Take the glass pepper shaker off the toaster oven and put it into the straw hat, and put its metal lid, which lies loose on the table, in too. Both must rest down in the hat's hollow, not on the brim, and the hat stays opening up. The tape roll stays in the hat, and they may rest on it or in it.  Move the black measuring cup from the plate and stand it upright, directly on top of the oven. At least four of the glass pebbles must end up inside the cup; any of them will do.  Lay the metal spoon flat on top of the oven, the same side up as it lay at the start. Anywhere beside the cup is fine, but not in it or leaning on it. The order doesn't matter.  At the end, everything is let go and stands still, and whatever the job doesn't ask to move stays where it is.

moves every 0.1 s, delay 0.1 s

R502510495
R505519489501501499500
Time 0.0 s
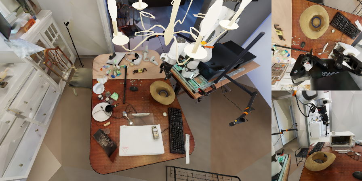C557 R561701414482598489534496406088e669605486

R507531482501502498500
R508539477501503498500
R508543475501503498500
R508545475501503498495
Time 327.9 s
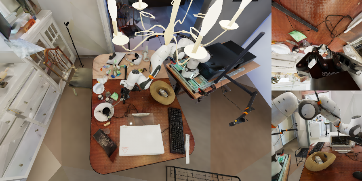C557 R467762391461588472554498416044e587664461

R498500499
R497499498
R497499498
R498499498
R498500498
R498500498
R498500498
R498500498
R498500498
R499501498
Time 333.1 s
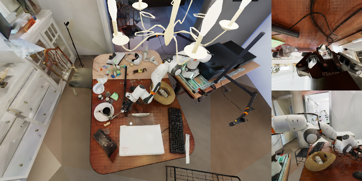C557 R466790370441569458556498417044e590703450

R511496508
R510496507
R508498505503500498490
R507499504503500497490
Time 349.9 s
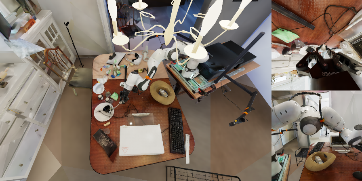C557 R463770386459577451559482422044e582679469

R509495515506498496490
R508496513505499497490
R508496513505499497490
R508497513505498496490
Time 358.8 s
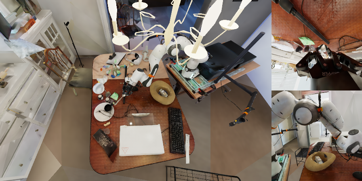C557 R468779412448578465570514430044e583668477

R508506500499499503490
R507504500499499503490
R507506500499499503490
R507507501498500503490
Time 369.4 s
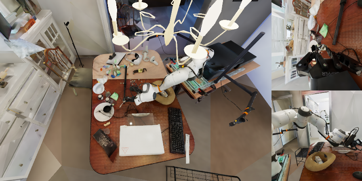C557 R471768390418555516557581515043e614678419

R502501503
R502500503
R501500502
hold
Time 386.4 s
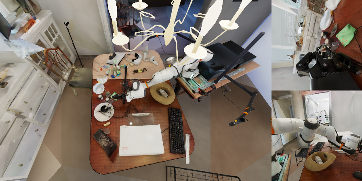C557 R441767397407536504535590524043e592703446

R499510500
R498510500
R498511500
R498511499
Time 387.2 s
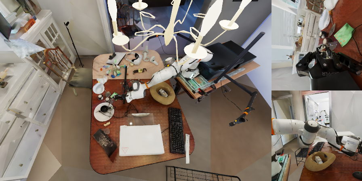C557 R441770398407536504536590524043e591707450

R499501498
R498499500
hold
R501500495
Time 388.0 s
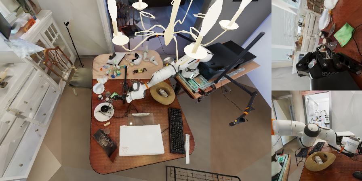C557 R441771398407535504535590525043e590711455

hold
R499499502
R499500502
hold
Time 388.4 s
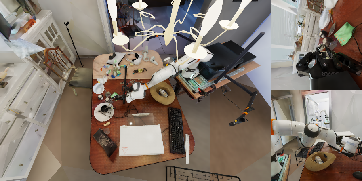C557 R441771397407536504535590525043e590712455

hold
hold
hold
Re501496495
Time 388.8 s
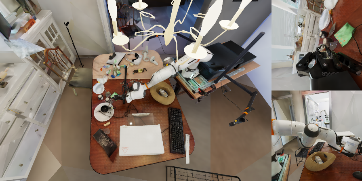C557 R440771398407535504535590524043e590712455

R501501498e501496495
R501500498e501496495
hold
hold
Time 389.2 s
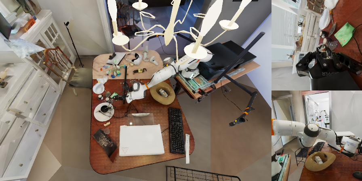C557 R441771397406535504535590525043e590712455

R499500502
R499498502
R498497501
R499496501
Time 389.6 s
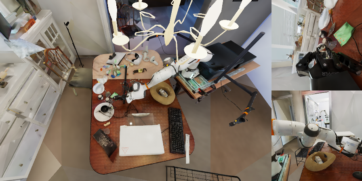C557 R441772397407536503535590525043e591711454

R499497500
hold
hold
hold
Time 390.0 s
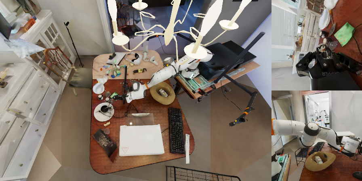C557 R440771397407535504535590524043e591710454

hold
hold
hold
hold
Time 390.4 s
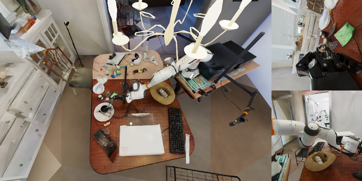C557 R440771397407535504535590525043e591710453

R501501498
R502500496500499499490
R503500495e502491490
R504499494
R504498494500499498490
R503497495
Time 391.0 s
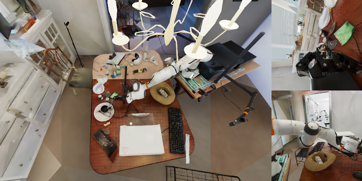C557 R442771396407536502535590525043e591709452

R503497496500499498490
R503498496
R503499497500499498490
R503499496
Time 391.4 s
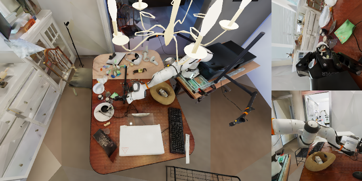C557 R442771394407537501536590526043e592707449

R503499497
R502499499
hold
hold
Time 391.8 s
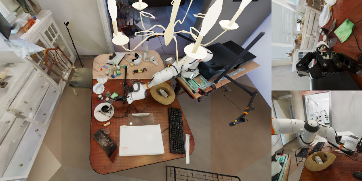C557 R443771393407538501537589526043e592706448

hold
hold
hold
hold
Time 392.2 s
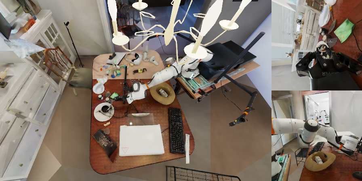C557 R443771393408538501537589526043e592705447

hold
hold
hold
hold
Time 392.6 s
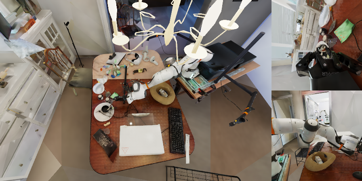C557 R443770393408538501537589526043e592705447

hold
R501500499499499499490
R502500498499498498490
R502499497
R502499497500498498490
R503499496
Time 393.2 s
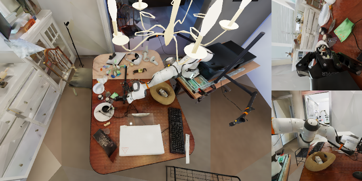C557 R444770393408540499538589525043e592704446

R504499496501498497490
R504499496501498497490
R504499497501498497490
R503499497501498497490
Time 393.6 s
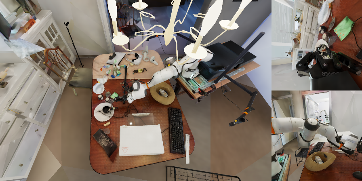C557 R445770391409541497540588525043e592703445

R503499498502498497490
R503499498502498497490
R502499498502498498490
R502498499502498498490
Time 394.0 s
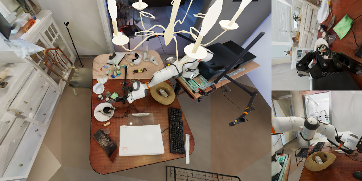C557 R446770390410544495542587525043e593701444

R502498499502498498490
R501498500e497493502
R500498501e497494503
R498497503
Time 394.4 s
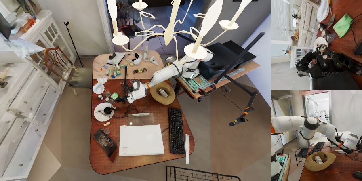C557 R447771388411546494543586527043e593700444

R496496506
R495497507
R495498507
R496498507
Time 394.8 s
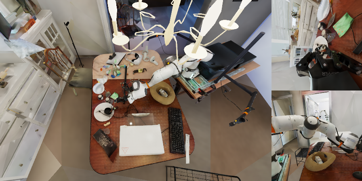C557 R447770388412546493543586527043e592699444

R496498504
R498498502
R499498500
hold
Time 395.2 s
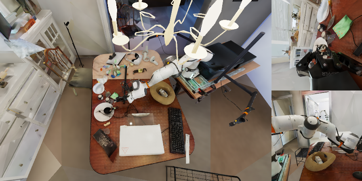C557 R447770390411546495543586527043e592698445

hold
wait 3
R498499500
R496498502
R496494503
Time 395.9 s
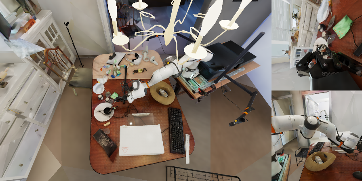C557 R446770390411546495543586527043e592698445

R496491503
R497488502
R498485501
R501484502
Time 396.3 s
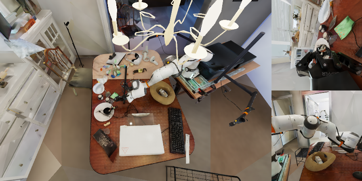C557 R445766390411545495542587526043e592697445

R503485504
R511488509501501496490
R518490514502503494490
R525492519503505493490
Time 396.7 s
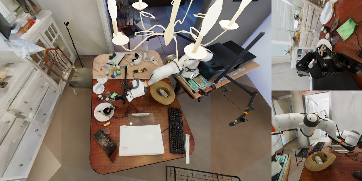C557 R445762391411545495542587527043e592693443

R530492522503507493490
R533493525503508492490
R534494527503508492490
R527495524502507493490
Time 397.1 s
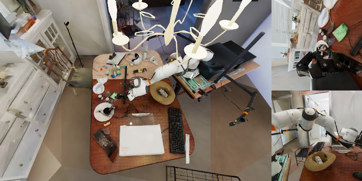C557 R450760394413549501547584528043e596682436

R525495524503507494490
R522496523503507495490
R521497521503506495490
R518497518502505495490
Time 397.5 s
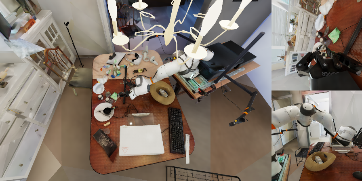C557 R456759399415553507552581527043e600674433

R516497516502504496490
R515496515502503496490
R514495514502503496490
R513495514502503496490
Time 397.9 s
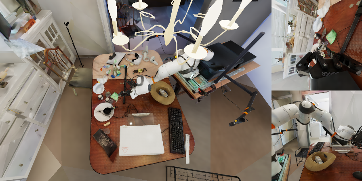C557 R459759402417555510555579526043e602670432

R513495513503504496490
R511495512503503497490
R509496510502502497490
R507496508
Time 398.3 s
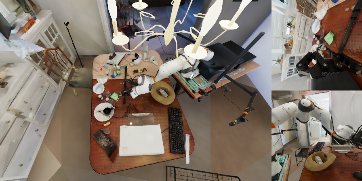C557 R462758403418556513557578525043e603667431

R505497508
R504497508
R503497507
R502497506
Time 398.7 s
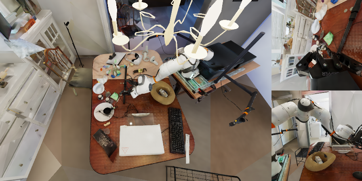C557 R463758404419557513558577526043e604665431

R502497504
R501499502
hold
hold
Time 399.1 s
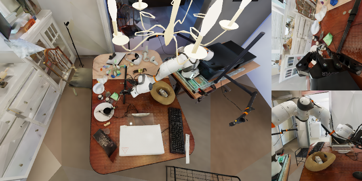C557 R463757405419557514559576526043e604664432

hold
hold
hold
hold
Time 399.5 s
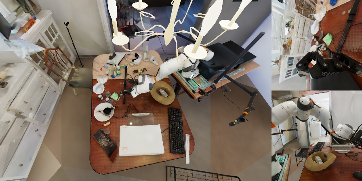C557 R464757405420558514559576526043e604664432

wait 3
R496505500501499502490
R493510500501498502490
R491513500502498503490
R489514498501497503490
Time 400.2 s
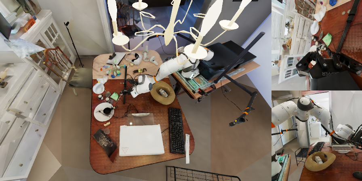C557 R464759406420558515560576526043e604664432

R489511496501497504490
R490510494499498503490
R491509493499498503490
R492507493498498503490
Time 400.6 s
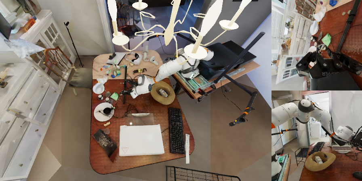C557 R463762407419557516559576529043e603668431

R492507494498498503490
R492508495498498503490
R493507495498498502490
R493505494498498502490
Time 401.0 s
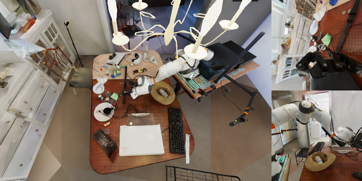C557 R462764407419557516559576529043e603670431

R493503494497498502490
R493501495497498502490
R493501495497499502490
R494501495497499502490
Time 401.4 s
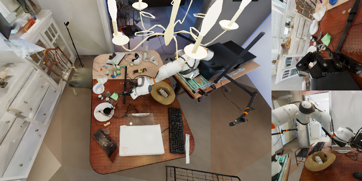C557 R462765407419556516558576529043e603671431

R494501496498498502490
R496502497
R498501498
hold
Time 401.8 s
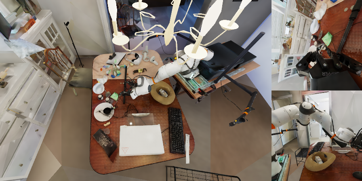C557 R461765406418556513557577528043e602672431

hold
R500498500
R501498501
R501499501
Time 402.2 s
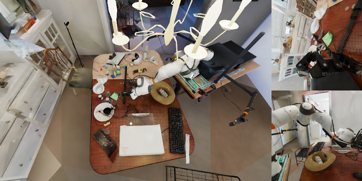C557 R460765405418555513556578528043e602673431

hold
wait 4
R503499498
R505500495
R506500493
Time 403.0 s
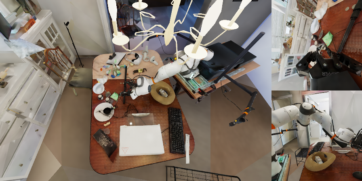C557 R460765405417555513556578529043e602673431

R508500491
R508501491
R509501493
R509501494500502500490
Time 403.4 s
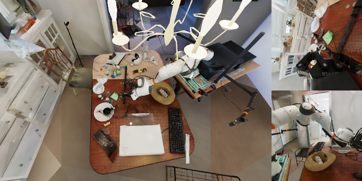C557 R462765402417555512556578529043e603673430

R510501495
R510501496
R510501496
R510501496501503501490
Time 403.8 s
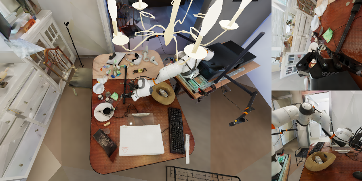C557 R463766399417555511556578528043e604673429

R510501496501503501490
R509501497501503501490
R508500497501503501490
R507500497
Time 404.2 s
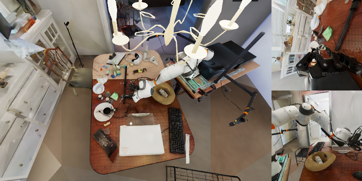C557 R465766396417555511555579527043e606673427

R506500497
R506501496501502501490
R506501496
R506501495
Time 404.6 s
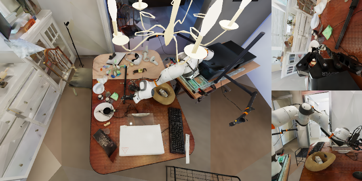C557 R467766394417554511555579527043e607673426

R505502495501503502490
R504502497501503501490
R503502496501503501490
R502502496
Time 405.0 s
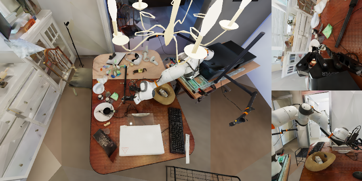C557 R468766391416554511554580527043e608673425

R501503497
R501503495500502501490
R501503493
R501503494
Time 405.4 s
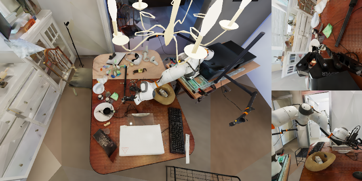C557 R468766390416553511554580527043e608673425

R500504495
R500504497
R499504499
R499504500
